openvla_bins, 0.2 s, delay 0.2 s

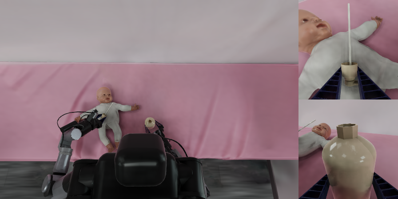R 4 176 1180, -53 -76 37, 85 -50 18, 73. L -338 123 1174, 49 -36 79, 78 59 -21, 30. Camera 1236, 0 -34 -94

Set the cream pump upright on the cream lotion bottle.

128 128 128 128 128 128 81 133 126 120 114 133 120 0
